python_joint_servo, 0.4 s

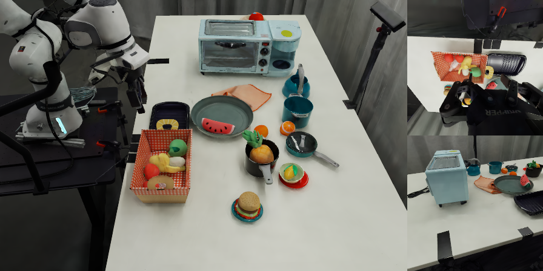R joints -11 -34 -26 -159 -15 138 -17, 328 -219 227, 18 -5 -98, 12 99 -3, 82. Camera 372 -1124 924, 12 72 -69, 99 -17 0
arm.servo_j([-0.198, -0.596, -0.450, -2.782, -0.263, 2.413, -0.297])
arm.gripper.move(0.082)

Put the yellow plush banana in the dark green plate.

arm.servo_j([-0.048, -0.199, -0.732, -2.617, -0.026, 2.616, -0.645])
arm.gripper.move(0.077)
